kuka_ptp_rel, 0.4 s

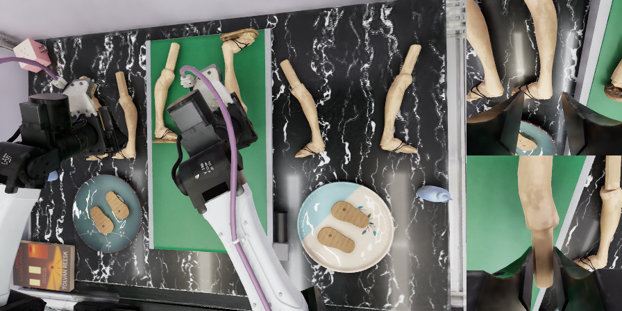R joints 26 144 142 -63 15 2, 510 -98 106, 48 -4 -88, 30 -93 21, 21. L joints -11 132 121 -59 -4 -12, 493 222 92, 35 2 -94, 4 -100 0, 46. Camera 453 -198 705, -1 20 -98, -1 -98 -20

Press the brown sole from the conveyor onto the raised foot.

R: PTP_REL {A1 -0.15, A2 0.04, A3 -3.69, A4 4.14, A5 -0.14, A6 -0.42}
R: GRIP(0.0)
L: GRIP(45.7)
